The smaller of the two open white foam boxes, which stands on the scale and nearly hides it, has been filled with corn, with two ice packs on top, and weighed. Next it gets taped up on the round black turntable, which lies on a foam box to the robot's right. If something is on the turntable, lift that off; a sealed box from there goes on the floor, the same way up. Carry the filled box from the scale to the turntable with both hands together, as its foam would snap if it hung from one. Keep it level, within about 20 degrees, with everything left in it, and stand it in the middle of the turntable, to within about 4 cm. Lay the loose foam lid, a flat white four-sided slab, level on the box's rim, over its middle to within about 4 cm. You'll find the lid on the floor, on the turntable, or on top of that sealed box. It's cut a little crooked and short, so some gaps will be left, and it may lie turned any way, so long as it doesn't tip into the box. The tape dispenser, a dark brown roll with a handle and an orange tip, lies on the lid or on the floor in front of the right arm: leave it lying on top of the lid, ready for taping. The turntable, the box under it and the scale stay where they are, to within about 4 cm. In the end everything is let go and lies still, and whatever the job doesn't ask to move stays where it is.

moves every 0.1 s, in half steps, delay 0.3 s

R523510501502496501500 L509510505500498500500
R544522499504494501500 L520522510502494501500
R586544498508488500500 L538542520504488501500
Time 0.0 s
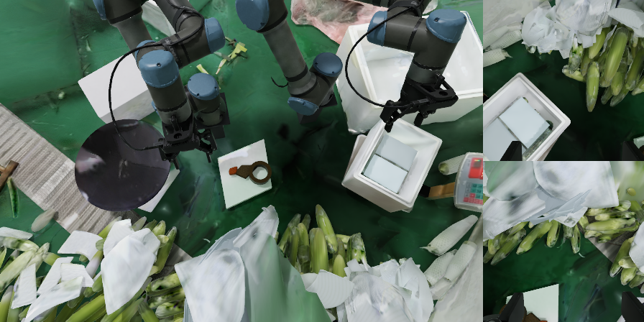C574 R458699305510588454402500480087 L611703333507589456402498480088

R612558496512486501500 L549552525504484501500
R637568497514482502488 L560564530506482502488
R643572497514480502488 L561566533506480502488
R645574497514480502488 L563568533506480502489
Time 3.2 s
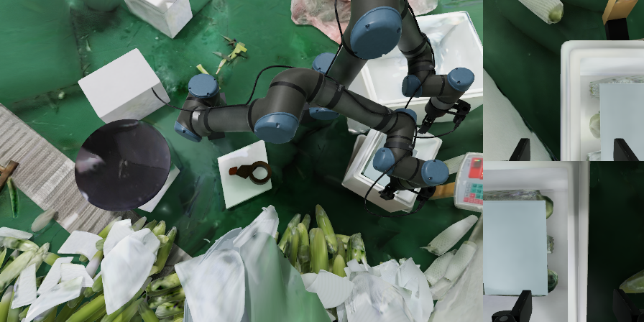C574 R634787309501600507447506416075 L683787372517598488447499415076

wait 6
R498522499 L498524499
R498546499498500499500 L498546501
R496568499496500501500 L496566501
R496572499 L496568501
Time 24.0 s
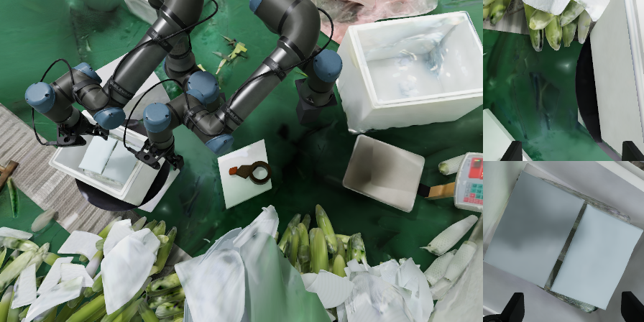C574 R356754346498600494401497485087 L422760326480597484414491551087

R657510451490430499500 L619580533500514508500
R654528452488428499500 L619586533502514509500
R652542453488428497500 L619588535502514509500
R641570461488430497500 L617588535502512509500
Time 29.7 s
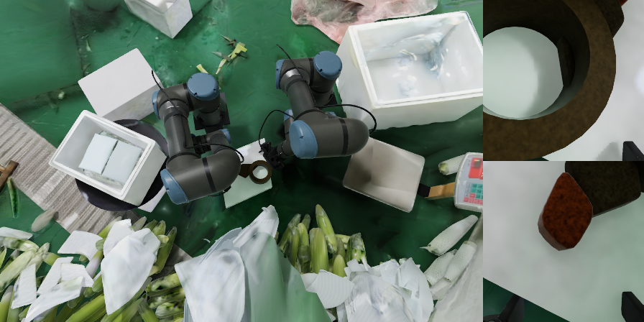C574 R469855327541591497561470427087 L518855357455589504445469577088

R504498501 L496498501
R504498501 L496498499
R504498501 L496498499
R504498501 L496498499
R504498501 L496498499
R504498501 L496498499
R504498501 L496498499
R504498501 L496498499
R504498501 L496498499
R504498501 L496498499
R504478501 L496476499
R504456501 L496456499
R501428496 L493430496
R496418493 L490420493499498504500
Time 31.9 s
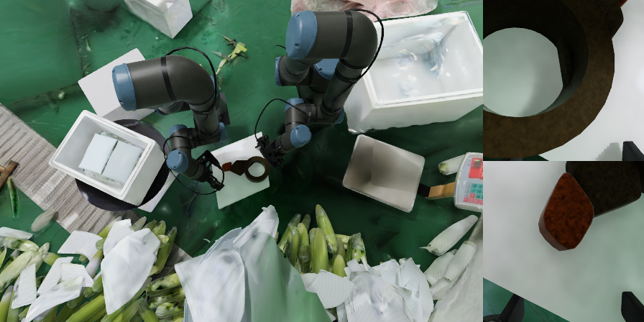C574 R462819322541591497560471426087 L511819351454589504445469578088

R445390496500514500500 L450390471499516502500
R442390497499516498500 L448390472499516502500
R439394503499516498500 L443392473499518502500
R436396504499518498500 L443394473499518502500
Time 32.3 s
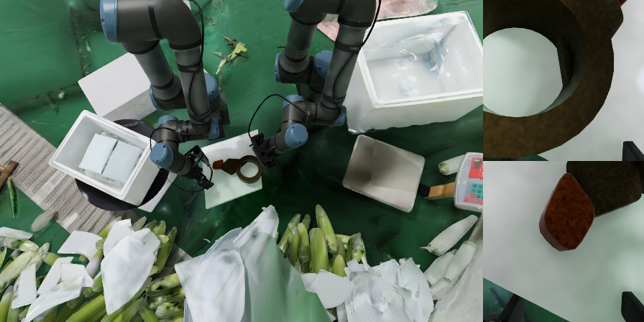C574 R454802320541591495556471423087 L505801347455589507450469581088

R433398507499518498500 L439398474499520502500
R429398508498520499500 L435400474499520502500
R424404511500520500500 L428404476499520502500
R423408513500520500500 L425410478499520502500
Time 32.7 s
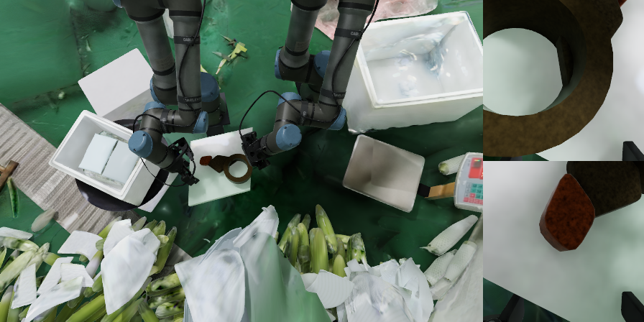C574 R441780321540591490546470417087 L495780341456589512460468586088

R416416517501520498500 L418416480499522502500
R411418517498520499500 L411422482500522500500
R404430522499518498500 L402432486500520500500
R399438522498518499500 L397440488500518500500
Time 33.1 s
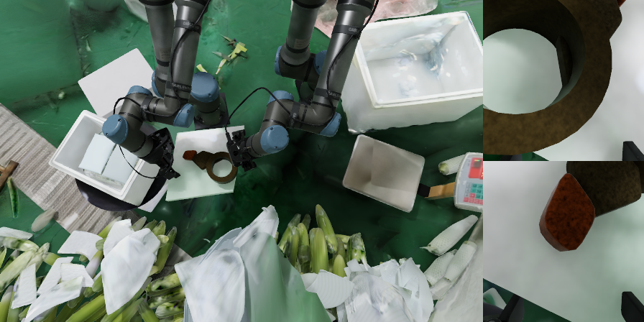C574 R427763323538591485536471411087 L483762336457589517471469590088

R393454524501518498500 L389454494501518502500
R391462524501518498500 L387462496501518502500
R386476527501516498500 L382474498501518502500
R386480527501516498500 L379480500500516500500
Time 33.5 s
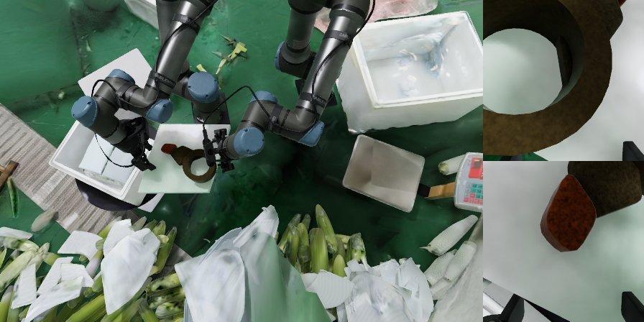C574 R409751327536591480525470408087 L466750333460589521482469593088

R384490526500514500500 L377488501500516500500
R382494525501514498500 L374494502500516500500
R384502526501514498500 L374498504501516502500
R382504525501514498500 L373502506502514501500
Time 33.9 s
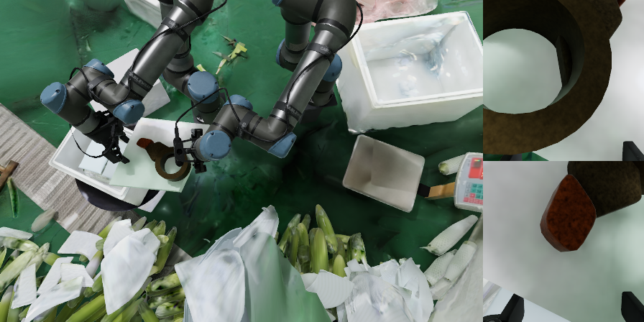C574 R388746332534591477515470406087 L445745332462589526492469595088

R384506526500514500500 L373504506502514501500
R383508528499512498500 L372508508502514501500
R384510526499514498500 L372510508501514502500
R384512526499512498500 L372512510501514502500
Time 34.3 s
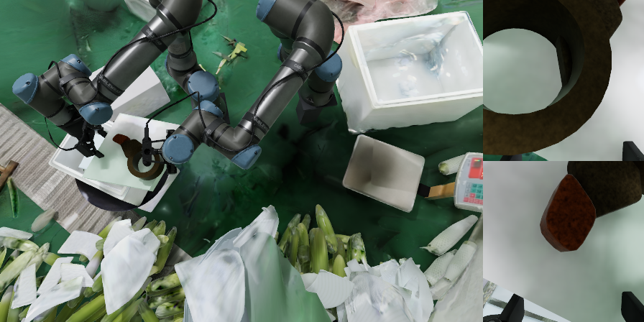C574 R366745337532591474506470405087 L423745332465589529500469595088

R384514524500512500500 L374512509500512500500
R386514525501512498500 L374512511500514500500
R406514520501510498500 L393512510500510500500
R424512517501508498500 L412510509502510501500
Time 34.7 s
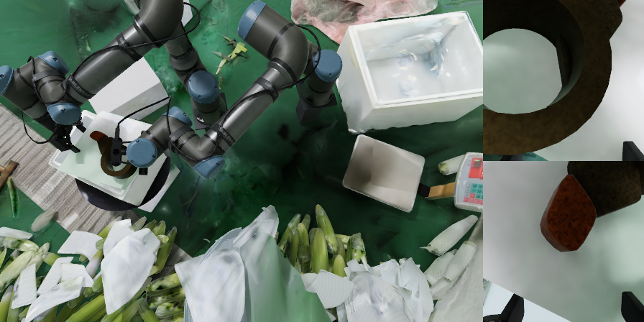C574 R345746342529591471499470405087 L401746333467589532508469595088

R462510508 L452508509
R485506502 L477504508
R503504497 L495504509
R503504497 L496500507
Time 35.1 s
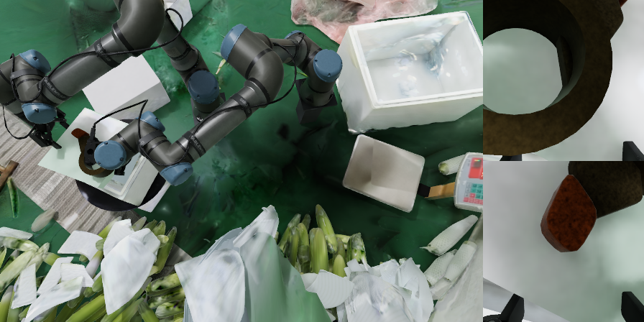C574 R328748346527591470493470405087 L383748333470589534514469594088

R503504497 L494496507
R503504497 L494496507
R503504497 L494496507
R503504497 L496498507
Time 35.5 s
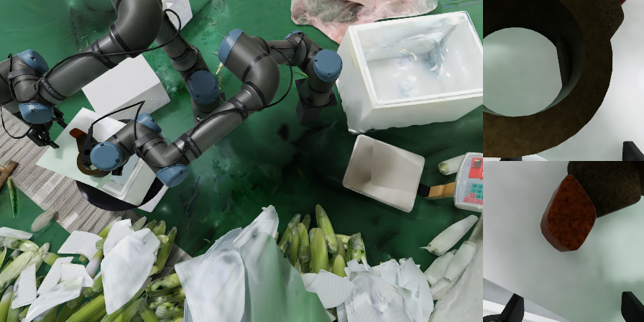C574 R327748346527591470493470405087 L382749333470589534514469594088

R503504497 L496498507
R503504497 L494498507
R503504497 L494496507
R503504497 L494496507
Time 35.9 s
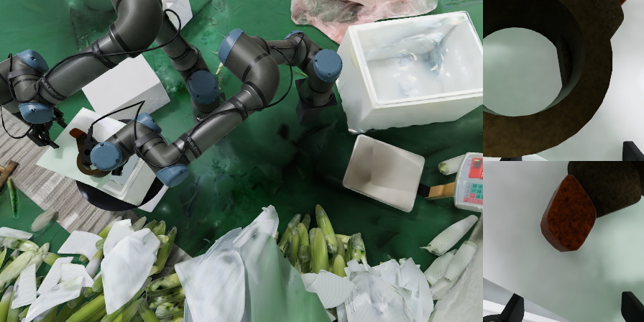C574 R327748346527591470493470405087 L382749333470589534514469594088

R503504497 L494498507
R503504497 L494498507
R503522497 L494516507
R503542497 L494536507
R505552497 L496546507
R505548497 L496538507
R505536497 L496526507
R505532497 L494520505
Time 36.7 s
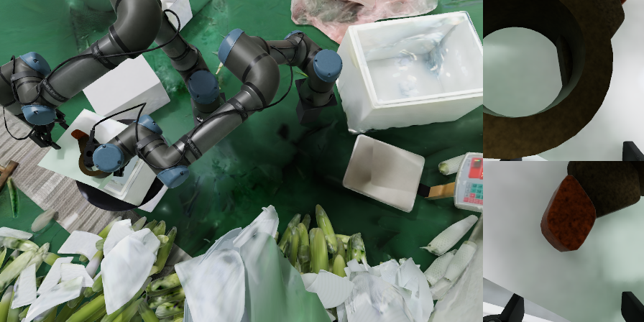C574 R327752346527591469493470405087 L382753333470589534514468594088

R503524497 L494514505
R503522497 L494512505
R497512503 L502506499
R491504508 L511500493
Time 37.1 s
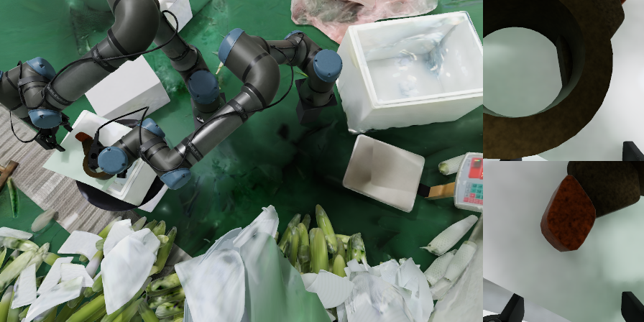C574 R327758346527591469493470405087 L382758333470589534514469594088

R484500512 L517494486
R481498515 L521494479
R486502511 L514496488
R494502507 L508498494
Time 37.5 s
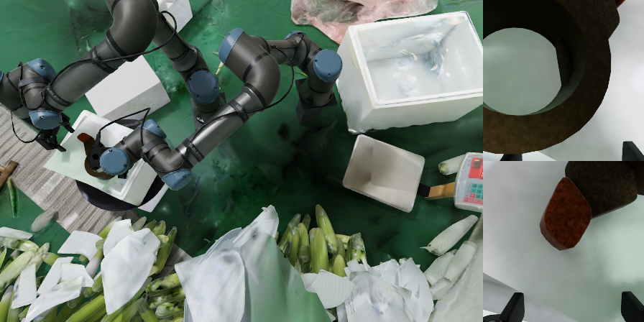C574 R326759347528591469493470405087 L383759333470589535515468594088

R500504500
hold
hold
hold
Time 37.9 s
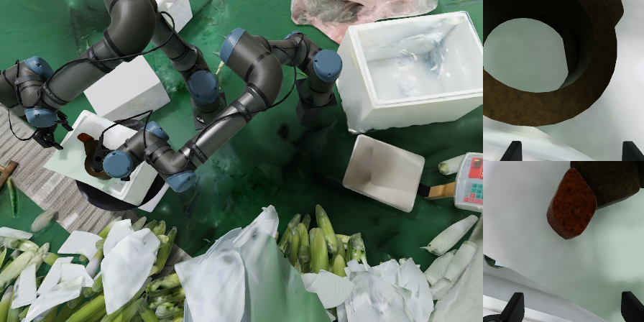C574 R324758348528591469493470405087 L385759331470589535515468594088

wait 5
R492480506 L506478495
R486458511 L514458489
R472428519 L538430484
R466414523 L556418481
R458412529 L594422484
R457424531 L620436490
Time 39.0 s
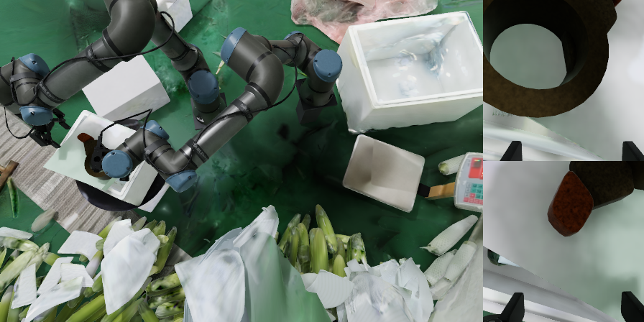C574 R323756349528591469493470405087 L386755330470589535515469594088

R457436531 L635450494
R460440530 L629452493
R470454524 L602466495
R476466518 L578474496
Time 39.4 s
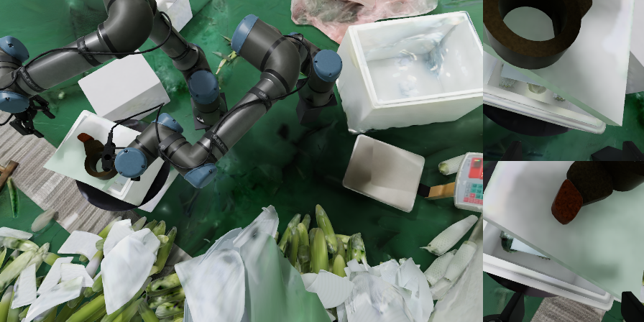C574 R315740354528591469493470405087 L404740327470589535515468594088

R487484509 L538488499
R494492505 L517496499
hold
L502504501
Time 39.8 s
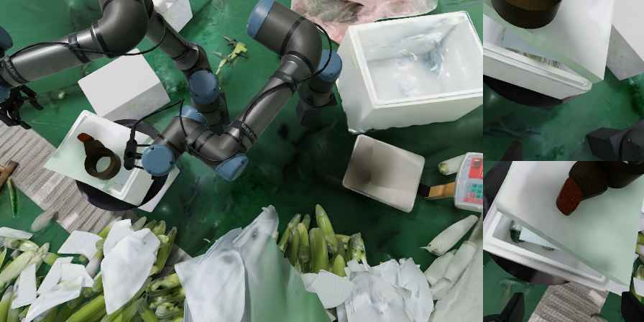C574 R310732358528591469493470405087 L421734326469589534515469594088

L502506501
L502506501
hold
hold
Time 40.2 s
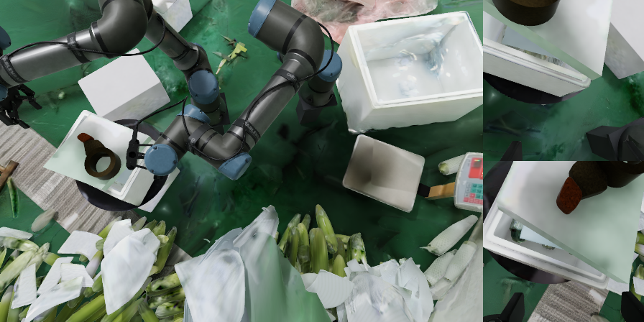C574 R310732358528591469493470405087 L422733326469589534515469594088

hold
hold
hold
hold
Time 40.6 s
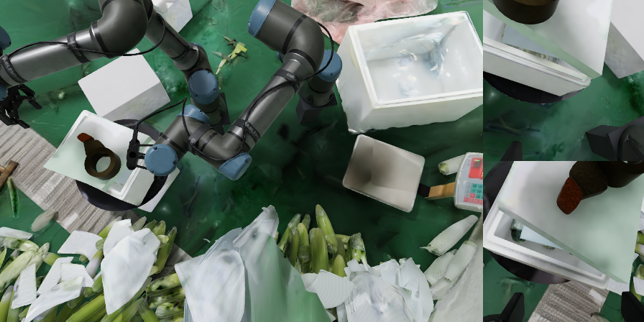C574 R310732358528591469493470405087 L423733326470589535515469594088

hold
hold
hold
hold
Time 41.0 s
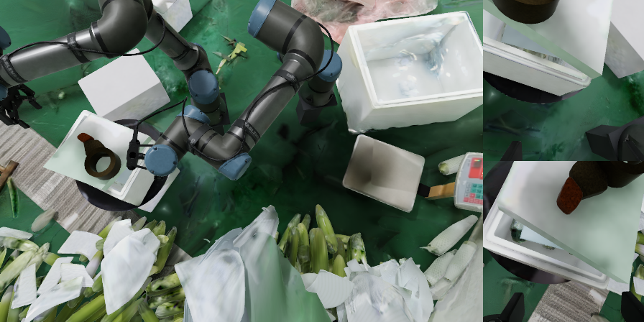C574 R310732358528591469493470405087 L423733326470589535515469594088

hold
hold
